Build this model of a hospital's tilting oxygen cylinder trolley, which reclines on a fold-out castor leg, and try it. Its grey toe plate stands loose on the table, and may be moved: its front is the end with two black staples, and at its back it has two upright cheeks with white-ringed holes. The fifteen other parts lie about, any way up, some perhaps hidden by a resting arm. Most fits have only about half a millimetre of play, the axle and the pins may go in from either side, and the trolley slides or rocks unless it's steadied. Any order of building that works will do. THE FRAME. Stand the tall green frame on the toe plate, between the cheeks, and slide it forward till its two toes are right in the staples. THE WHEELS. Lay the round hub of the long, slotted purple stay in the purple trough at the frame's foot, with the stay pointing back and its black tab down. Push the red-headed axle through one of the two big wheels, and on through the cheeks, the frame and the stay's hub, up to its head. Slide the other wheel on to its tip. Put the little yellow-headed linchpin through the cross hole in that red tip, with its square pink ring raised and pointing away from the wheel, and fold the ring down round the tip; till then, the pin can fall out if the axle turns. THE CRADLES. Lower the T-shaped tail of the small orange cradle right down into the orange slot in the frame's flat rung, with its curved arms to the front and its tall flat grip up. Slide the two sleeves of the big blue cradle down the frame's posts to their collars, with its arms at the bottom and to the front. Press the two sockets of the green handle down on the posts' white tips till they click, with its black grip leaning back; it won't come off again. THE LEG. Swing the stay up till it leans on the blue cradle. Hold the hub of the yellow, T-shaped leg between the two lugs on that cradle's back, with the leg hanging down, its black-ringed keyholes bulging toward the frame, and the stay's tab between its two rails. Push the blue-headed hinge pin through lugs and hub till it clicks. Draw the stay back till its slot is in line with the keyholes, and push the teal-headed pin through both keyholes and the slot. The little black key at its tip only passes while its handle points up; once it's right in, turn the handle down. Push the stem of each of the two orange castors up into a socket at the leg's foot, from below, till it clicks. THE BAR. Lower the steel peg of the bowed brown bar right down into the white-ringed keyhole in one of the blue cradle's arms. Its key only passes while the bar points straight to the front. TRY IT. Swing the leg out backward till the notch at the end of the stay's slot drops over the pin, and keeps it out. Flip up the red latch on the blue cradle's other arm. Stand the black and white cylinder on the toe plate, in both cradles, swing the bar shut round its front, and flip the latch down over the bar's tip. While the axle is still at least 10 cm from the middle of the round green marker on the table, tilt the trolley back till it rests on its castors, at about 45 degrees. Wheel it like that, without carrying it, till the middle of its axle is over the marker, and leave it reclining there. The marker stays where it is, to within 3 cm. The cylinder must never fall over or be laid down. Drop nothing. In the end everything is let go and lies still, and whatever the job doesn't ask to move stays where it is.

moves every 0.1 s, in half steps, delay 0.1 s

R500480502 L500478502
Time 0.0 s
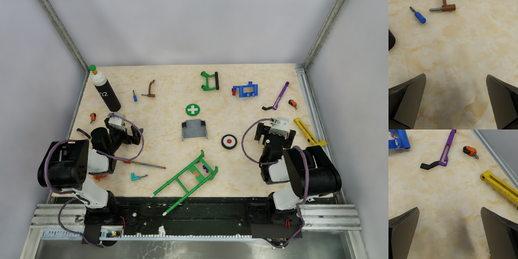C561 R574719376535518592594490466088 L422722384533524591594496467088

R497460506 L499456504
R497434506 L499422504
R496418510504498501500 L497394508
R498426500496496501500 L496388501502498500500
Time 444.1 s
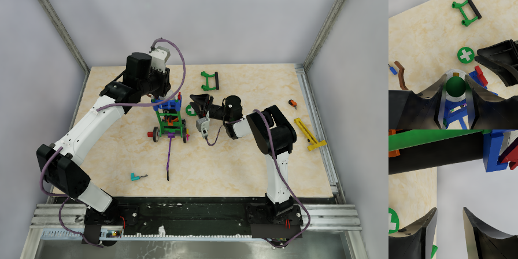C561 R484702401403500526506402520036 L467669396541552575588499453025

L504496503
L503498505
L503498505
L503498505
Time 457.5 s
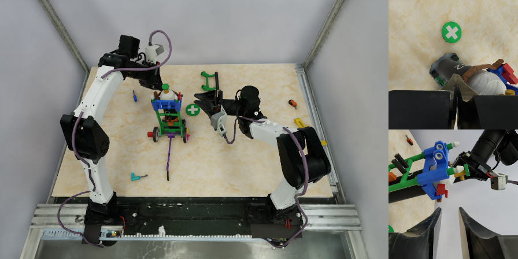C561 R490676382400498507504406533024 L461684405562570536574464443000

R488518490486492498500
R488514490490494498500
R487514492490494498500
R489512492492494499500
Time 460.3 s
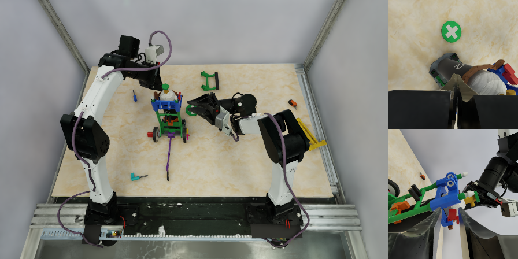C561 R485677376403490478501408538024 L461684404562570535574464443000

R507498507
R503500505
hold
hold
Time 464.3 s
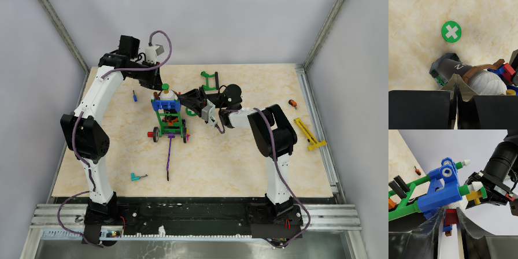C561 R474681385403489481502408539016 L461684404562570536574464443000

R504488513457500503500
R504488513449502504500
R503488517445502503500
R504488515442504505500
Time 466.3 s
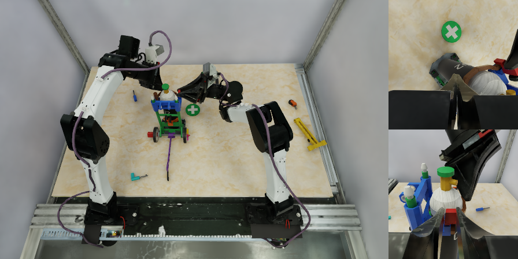C561 R475676393404474504504501600016 L461684404562570536574464443000

R500506510480502501500
R500506510486504502500
R501504508488504500500
R501504508490504500500
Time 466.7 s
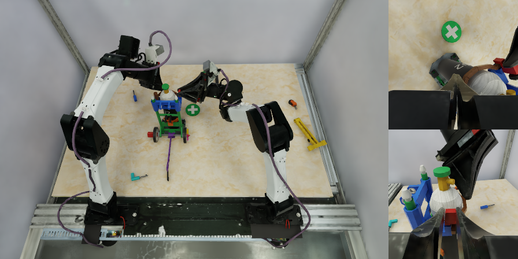C561 R475676394404474506504508600016 L461684404562570536574464443000

R501504508490504500500
R501504506494502501500
R501504506
R501504504
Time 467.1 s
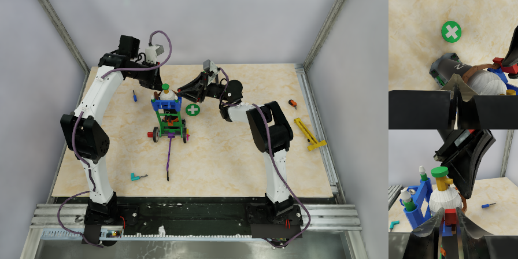C561 R475677394404474507504512599016 L461684404562570536574464443000

R499504504
R499504504
R500502502
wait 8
R500500500
R500500500500500500514
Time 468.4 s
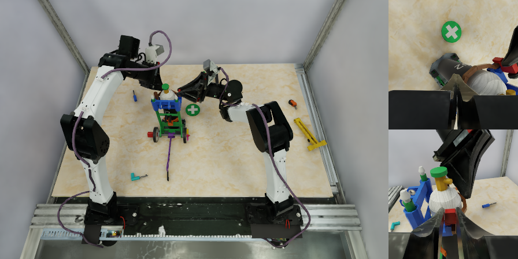C561 R475677394404474507504513599016 L461684404562570536574464443000

R500500500500500500507
R500500500500500500505
R501492494
R501490492
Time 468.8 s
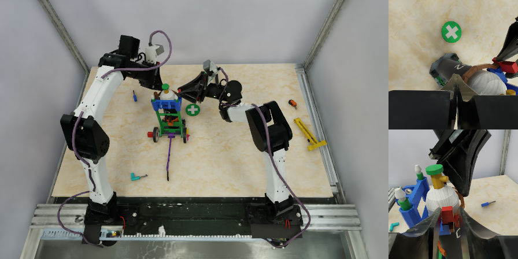C561 R475678395404474509505514599024 L461684405562570536574464443000

R501490492
R501490492
R515488492
R526488490
R534488489
R532486491
R532484489
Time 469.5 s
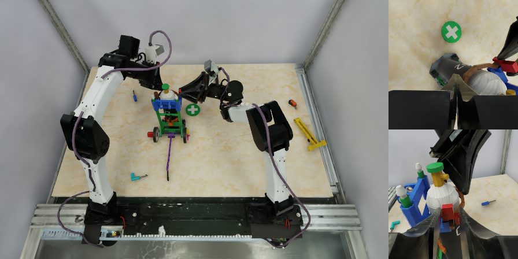C561 R476678395404474508505515599023 L461684405562570536574464443000

R532480491
R534478491
R534476491
R534476491
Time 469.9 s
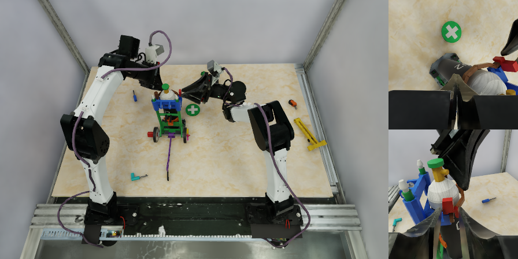C561 R479679395404475508504515599023 L461684405562570536574464443000

R532474489506498501500
R519472481506496501500
R510472475508494501500
R506472475508494501500
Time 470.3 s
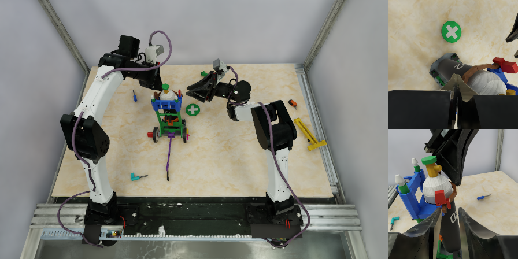C561 R483679398404475511507516598023 L461684404562570536574464443000

R504472474508494501500
R504474476506494501500
R504474476506494501500
R503476480506496501500
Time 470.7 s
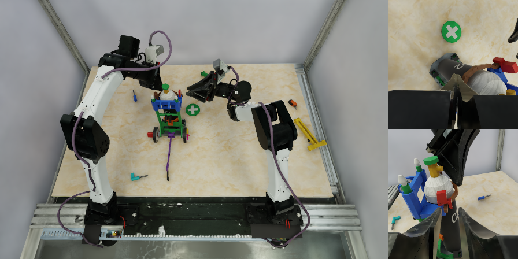C561 R484678396404475510506515599023 L461684404562570536574464443000

R502482486506498501500
R501496494
R498506500
R497510504
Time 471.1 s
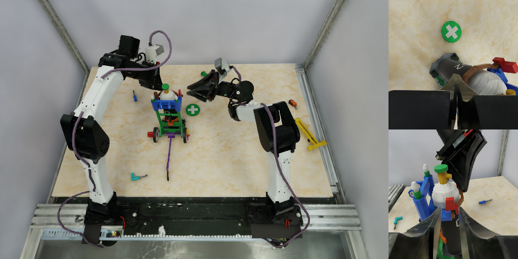C561 R484675394404473508505511599023 L461684404562570536574464443000

R497510504
R497510504
R497510504
R497508504
R497508504
R497508504
R497508504
R497508504 L490492509
R500508502 L481482517
R500508502 L475474526
R498506502 L469474527
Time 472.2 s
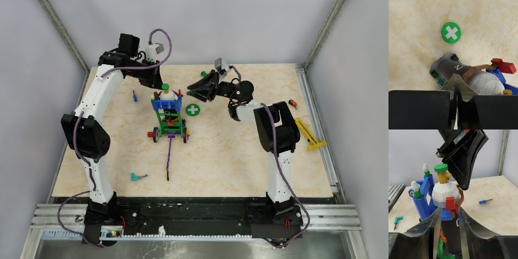C561 R484675394404474508505512599023 L461681407562569536574464442000

R500506502 L466478511505492507519
R500506502 L467478488510482516519
R500506502 L468470470519472521517
R500506502 L463444469531462523500
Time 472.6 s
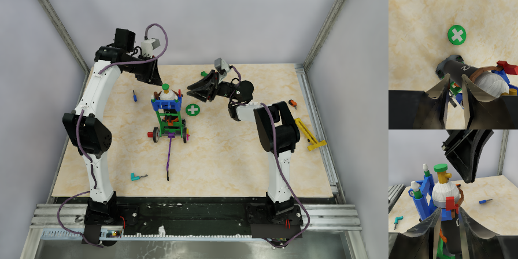C561 R484675394404474508505512599023 L457681408558572538577466445018

R500504502 L466412474545458520500
L462400484552454517500
L472384483557456514500
L487372484557458512500
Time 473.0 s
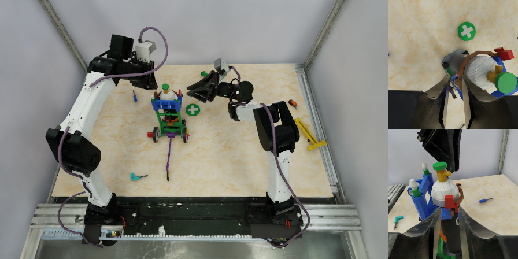C561 R484676395404474508505513599023 L454673400544570555587482454019

L513388472544470503500
L527414460532478493500
L525448460516484488500
L527490458498486486500
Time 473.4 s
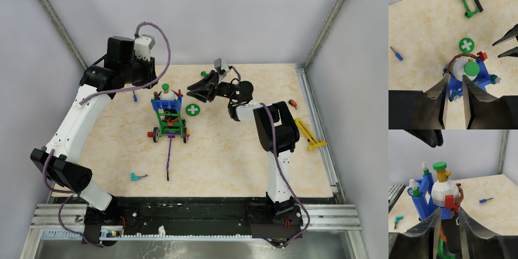C561 R484676395404474508505513599023 L459657391539558571590490458019

L534514457488490484500
L541534448479492482500
L543542438472494483500
L542540432470492483500
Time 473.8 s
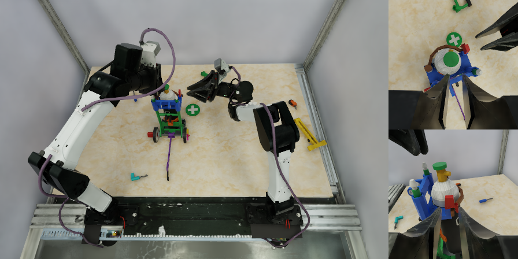C561 R484676395404474508505513599023 L465661386542561567590482460019

L539540427468492485500
L536542421466492484500
L534542418466492486500
L532542418465492488500
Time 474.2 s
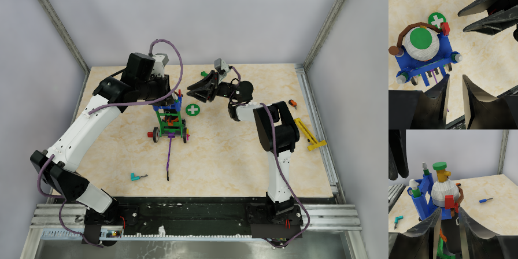C561 R484676395404474508505513599023 L472668376545569557589471465019

L529540414463492490500
L525540413463492490500
L521540412463490492500
L517540410463488494500
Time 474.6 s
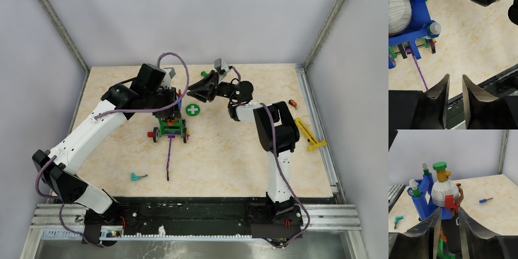C561 R484676395404474508505513599023 L479676362548577542588460473019

L515538407462488496500
L513538409462488498500
L507540408461486502500
L503540407461486504500
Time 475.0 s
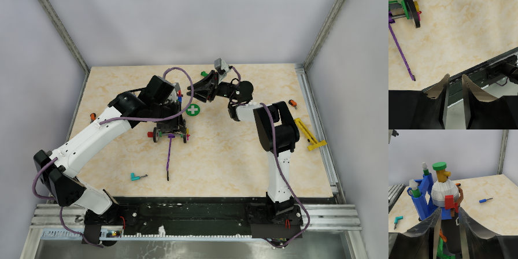C561 R484676395404474508505513599023 L483682350548583529588455483019

L501538409463486504500
L495544410460484510500
L488550413459482513500
L486544429465484514500
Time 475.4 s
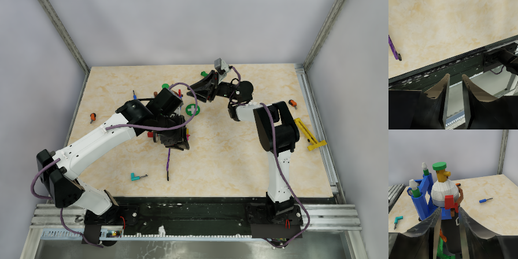C561 R484676395404474508505513599023 L484687339545588517589456493019

L475560443470484521500
L466574458475488526500
L465576468481490527500
L457588481487496532500
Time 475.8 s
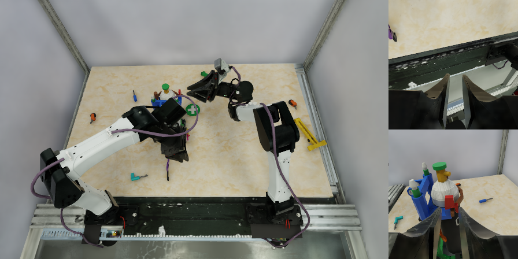C561 R484676395404474508505513599023 L482695330537593505593463505019

L451592492492500533500
L443600501498504538500
L451580504501504531500
L450576508503508529500
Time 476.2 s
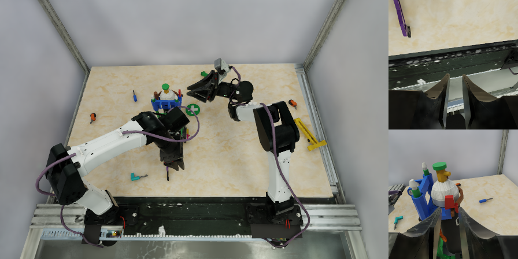C561 R484676395404474508505513599023 L477707327524597499597476506019

L444576509505510529500
L434586507505512533500
L442572509503510529500
L442564509504510527500
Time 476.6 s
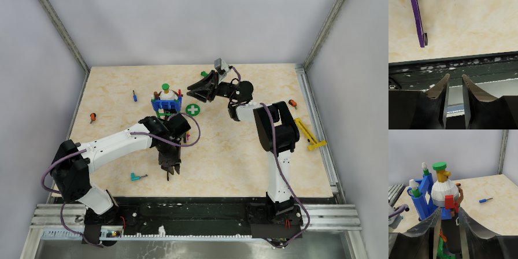C561 R484676395404474508505513599023 L471716327513599497599487502019

L445554511506510523500
L444554507504508525500
L444552505502508525500
L452544506502506523500
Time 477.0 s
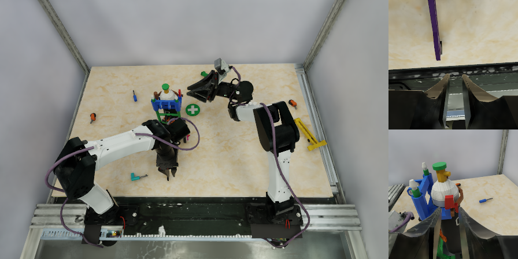C561 R484676395404474508505513599023 L467721327507600497600493498019

L460538511503506517500
L467534515506504513500
L471532517505502509500
L471532515505502509500
